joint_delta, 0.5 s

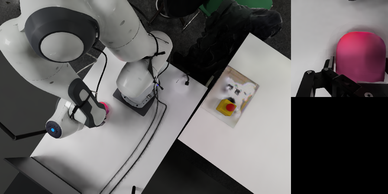R joints -91 -23 -120 -156 -43 144 25, -110 -278 14, 8 26 -96, 96 -28 0, 88. Camera 89 -130 954, -4 6 -100, 83 56 0

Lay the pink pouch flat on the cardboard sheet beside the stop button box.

R500500500500500501500448
